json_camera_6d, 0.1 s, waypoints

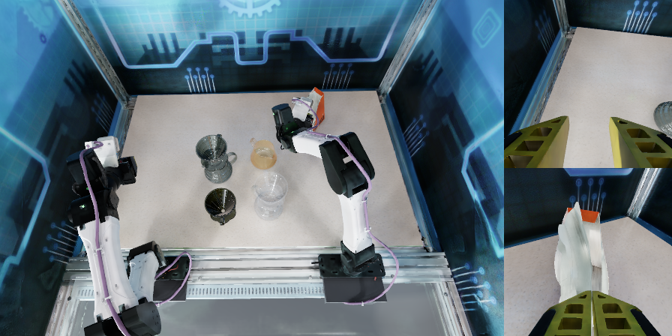R 208 -198 1049, 54 -50 68, 84 38 -39, 0. L -373 -16 791, -14 -42 90, 98 -17 7, 35. Camera 941, -2 -49 -87
{"right": {"position": [0.208, -0.198, 1.049], "rotation": [0.065, -0.777, -0.626, 0.840, 0.381, -0.386], "gripper": 0.000}, "left": {"position": [-0.373, -0.016, 0.791], "rotation": [-0.121, -0.890, -0.439, 0.983, -0.170, 0.074], "gripper": 0.035}}

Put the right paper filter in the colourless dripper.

{"right": {"position": [0.196, -0.210, 0.965], "rotation": [0.076, -0.760, -0.645, 0.822, 0.414, -0.391], "gripper": 0.000}, "left": {"position": [-0.373, -0.017, 0.790], "rotation": [-0.117, -0.889, -0.443, 0.983, -0.166, 0.074], "gripper": 0.036}}
